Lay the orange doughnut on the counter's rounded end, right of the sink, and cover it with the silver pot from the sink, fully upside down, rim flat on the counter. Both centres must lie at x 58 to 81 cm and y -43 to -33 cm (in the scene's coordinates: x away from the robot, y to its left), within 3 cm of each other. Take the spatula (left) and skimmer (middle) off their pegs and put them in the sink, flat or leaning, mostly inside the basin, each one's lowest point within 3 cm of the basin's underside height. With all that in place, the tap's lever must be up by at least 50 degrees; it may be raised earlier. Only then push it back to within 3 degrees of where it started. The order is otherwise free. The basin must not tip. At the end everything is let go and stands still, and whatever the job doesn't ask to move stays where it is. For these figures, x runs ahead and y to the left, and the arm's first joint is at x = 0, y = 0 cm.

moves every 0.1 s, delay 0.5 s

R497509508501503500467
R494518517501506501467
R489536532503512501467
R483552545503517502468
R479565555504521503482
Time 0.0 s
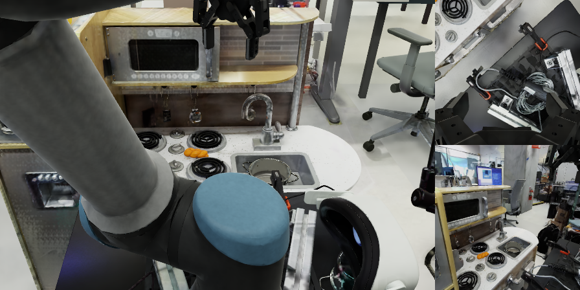C533 R506570418502600499579498438085

R475574562505524503500
R473579565505526504500
R472581567505527504500
R472582567505527504500
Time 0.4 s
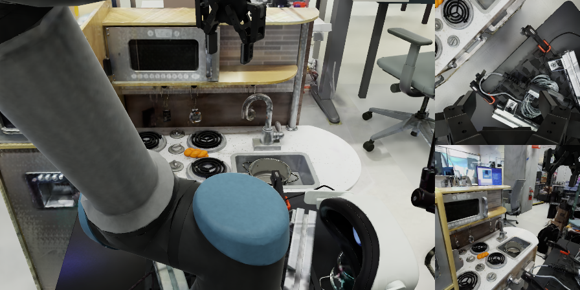C533 R506573422502600501575499434062

R472583567505527503500
R472583567505527503500
R471583567505526503500
R471583567505526503500
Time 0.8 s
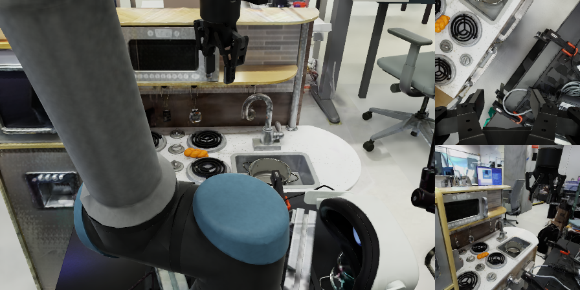C533 R501592440500600506559505419052

R471582567506526503500
R473583568506526503500
R474583568506526503500
R476584567505525503500
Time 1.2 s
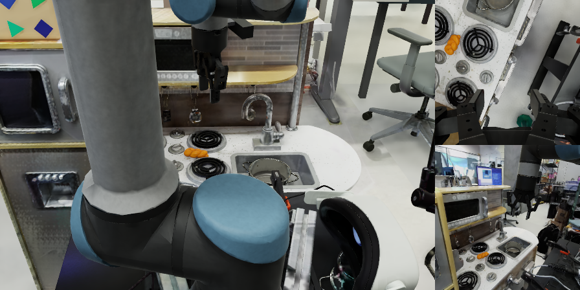C533 R495611457499599511538510408052

R478585566505524503500
R481586565505522503500
R483587564504521503500
R486585561504519502500
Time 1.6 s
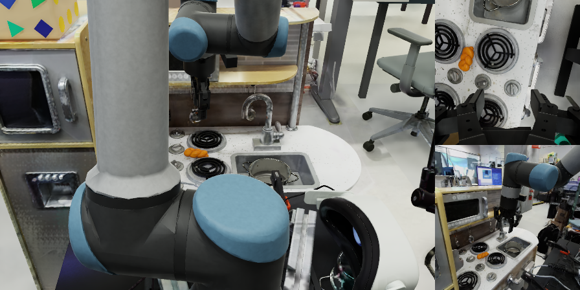C533 R490628472500599515519515403052

R488584558503517502500
R490571548503514502500
R492559538502511501500
R493541524501507501500
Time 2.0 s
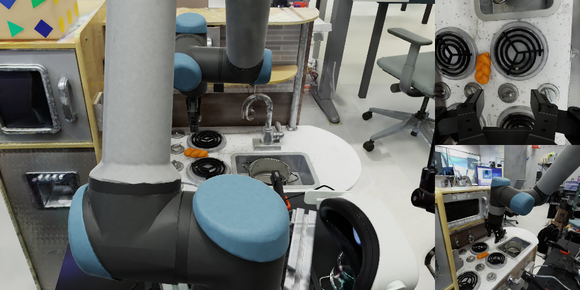C533 R486647488501598520498520402052

R495526514501504500500
R495515506
R495509502
R495505500
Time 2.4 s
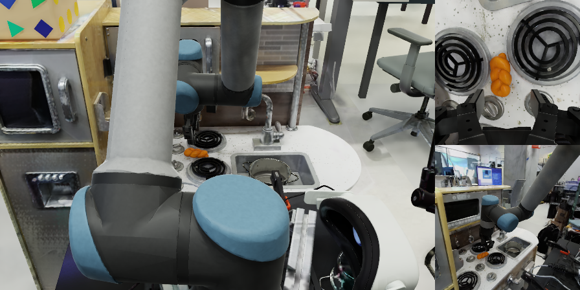C533 R484668504503597523482523404052

R496504499
R496503498
R497502498
R498501499
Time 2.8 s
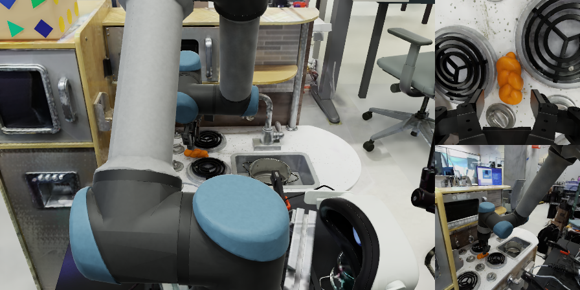C533 R484674508504597524478524406052

hold
hold
hold
hold
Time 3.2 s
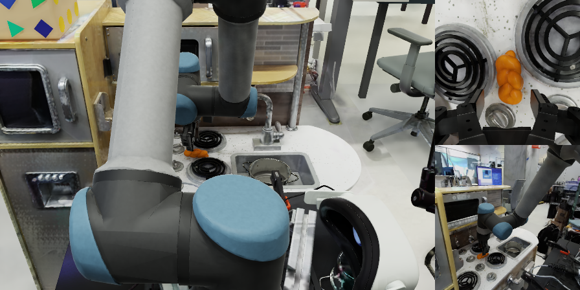C533 R483674508504597524478524405052

R501508501495502498500
R501517503491504495500
R501522505490504494500
R500526505490504494500
R500525505493503496500
R500525505495502497500
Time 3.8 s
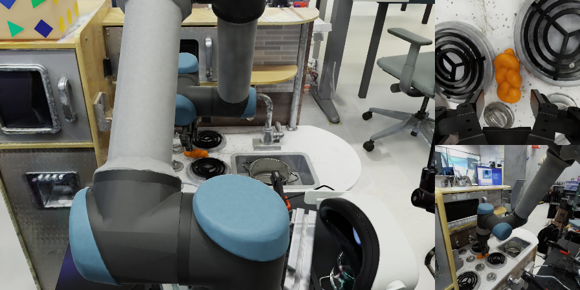C533 R482675508504597524479524405052

R500518503497501499500
R500512502
R500507501
R500504501
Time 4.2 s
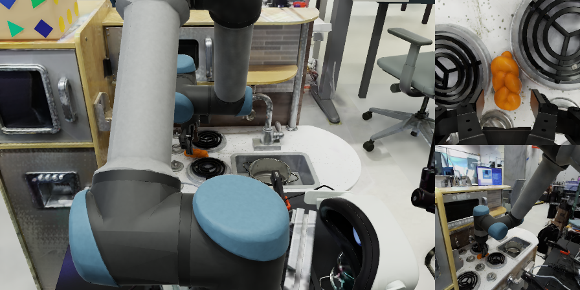C533 R482680509509598516476517404052

R500502501
hold
hold
hold
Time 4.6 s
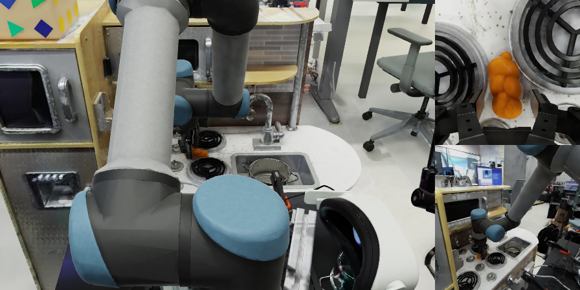C533 R482684510510599513476515404052

hold
hold
R500499500500500500460
R500499500500500500460
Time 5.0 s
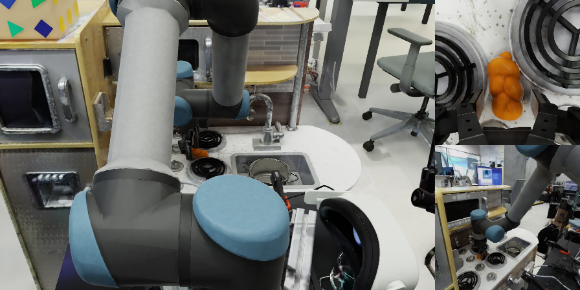C533 R482685510510599513476515404052

R500499500500500500460
hold
R500499500500500500463
R500500500500500500464
R500500500500500500464
hold
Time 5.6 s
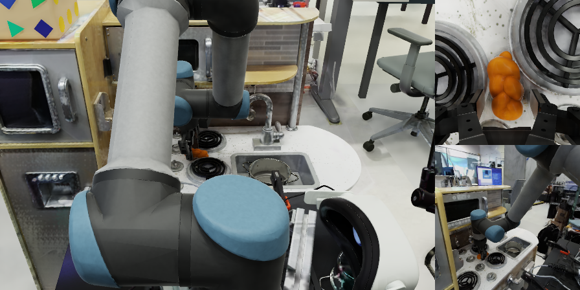C533 R482685510510599513476515404037

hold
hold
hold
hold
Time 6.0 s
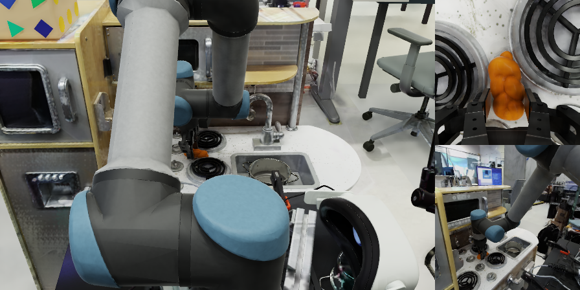C533 R482685510510599513476515404036

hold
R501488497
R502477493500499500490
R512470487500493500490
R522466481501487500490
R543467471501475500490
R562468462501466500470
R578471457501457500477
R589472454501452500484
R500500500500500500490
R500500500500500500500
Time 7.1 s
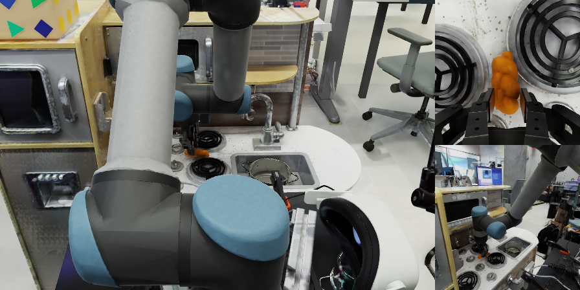C533 R484678506509599513483515403023

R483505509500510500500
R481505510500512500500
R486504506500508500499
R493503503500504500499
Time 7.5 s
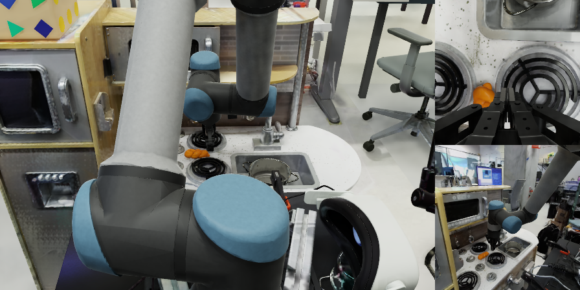C533 R499672497504599515513515402001

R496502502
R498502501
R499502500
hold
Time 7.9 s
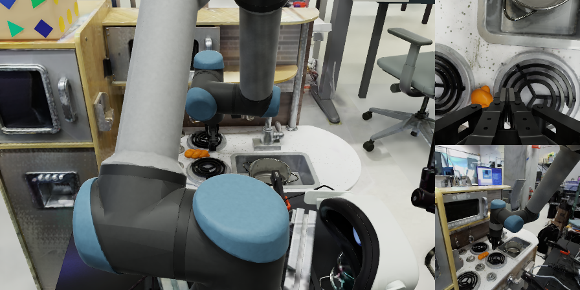C533 R498672498504599515510515402001

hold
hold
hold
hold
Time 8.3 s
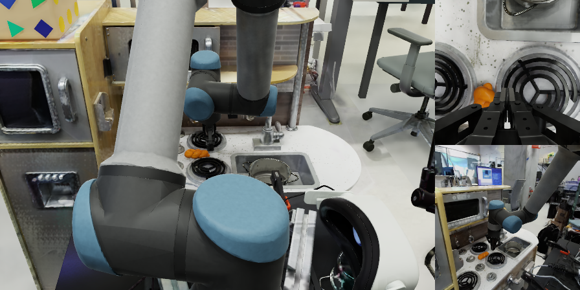C533 R497673499504599515509515401001

R494499504501503494540
R487499507502506487540
R474499515503511476540
R462498521504515467540
R452500525505516464536
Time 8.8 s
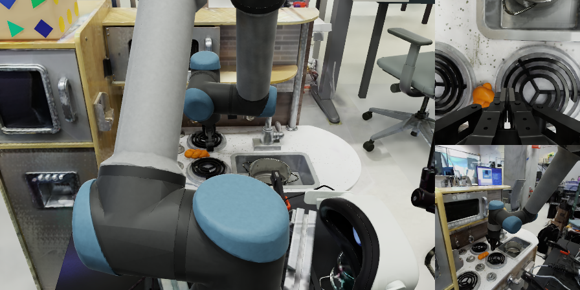C533 R497673499504599515509515401001

R446501528505516464522
R449503525504512472511
R455505522503509480510
R468504515502505488500
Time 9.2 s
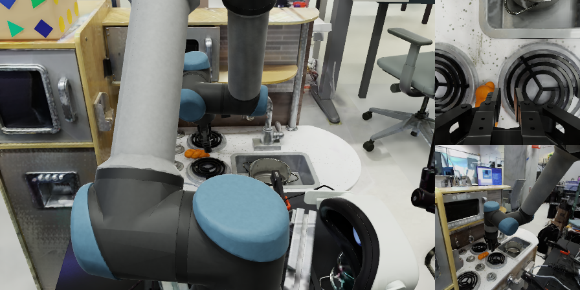C533 R493673501518597515505515401030

R480503509501503494500
R489502505501501497500
R494501502
R497501501
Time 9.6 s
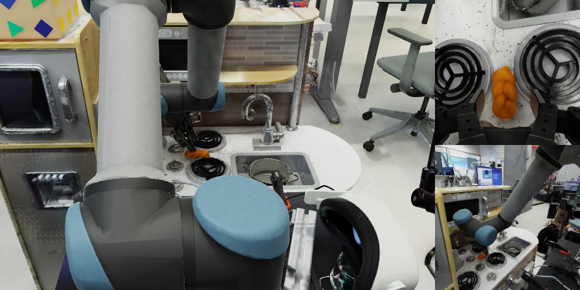C533 R481674507546588514497517402052

hold
hold
hold
hold
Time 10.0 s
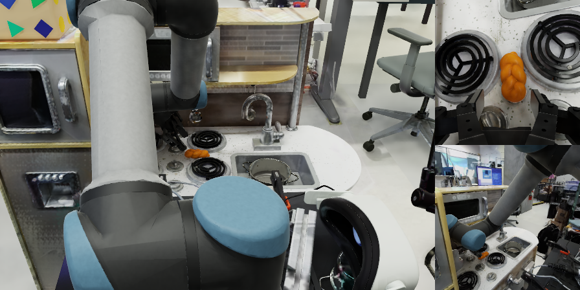C533 R476675510551585514496519402052

hold
R504503499497495503500
R507507498493490506500
R512512497489484509500
R518515497486480512500
R520516498488482511500
R519516500491486509500
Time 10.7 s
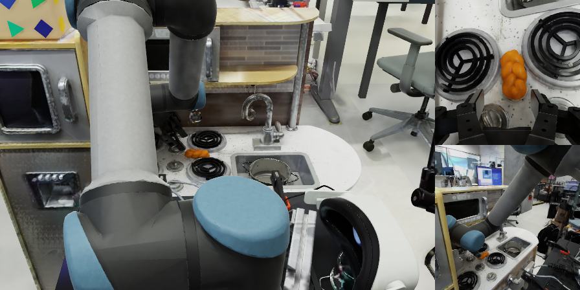C533 R476675510551585514497519402052

R517516501494491506500
R516517502497495504500
R514514501498498502500
R512510501
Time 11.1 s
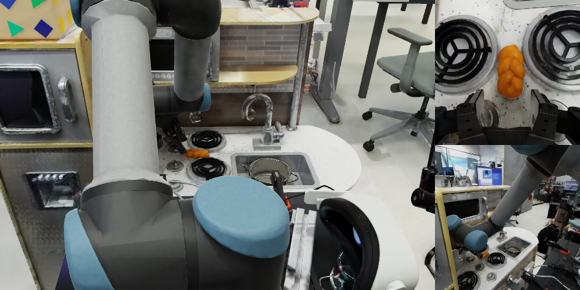C533 R477679508542590512510509401052

R510506501
R509503501
R509502501
R509501502
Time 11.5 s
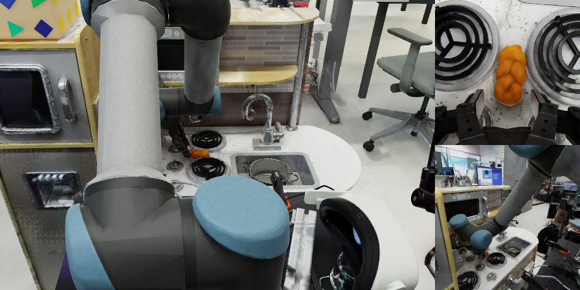C533 R479683509537592511518505402052

R508500502
R506500501
R504500501
hold
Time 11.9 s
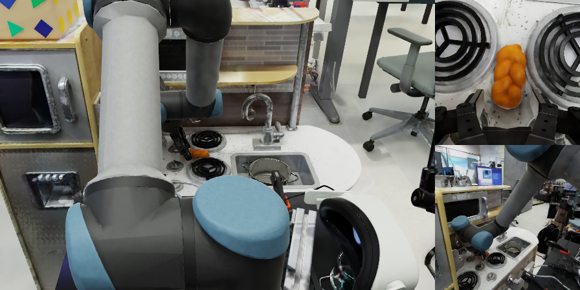C533 R479684508536593511518505402052

hold
hold
R498500499
R498500499
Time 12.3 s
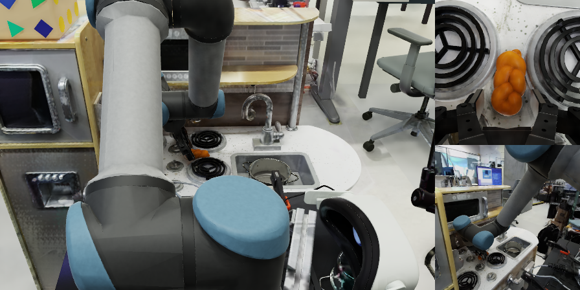C533 R481684509536593511517505402052

R498500499
R498500499
R498500499
R498500499
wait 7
R499500500500500500460
R499500500500500500460
R499500500500500500460
R500500500500500500460
R500500500500500500463
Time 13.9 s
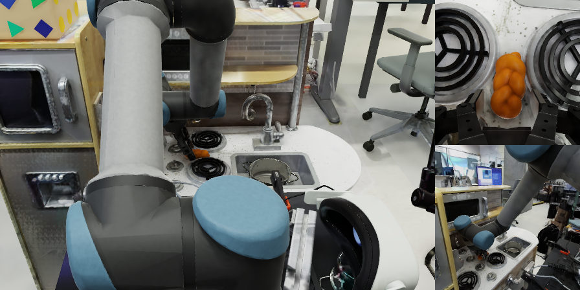C533 R482685509536593511517505402052

R500500500500500500463
R500500500500500500463
hold
hold
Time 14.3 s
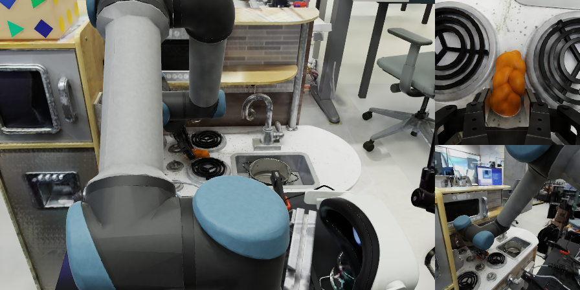C533 R481685509536593511517505402037

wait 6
R501488497
R502477493
R509470482500497500490
R516466473500495500490
R533467461499489502490
R549469453499483503490
R570472455496473507490
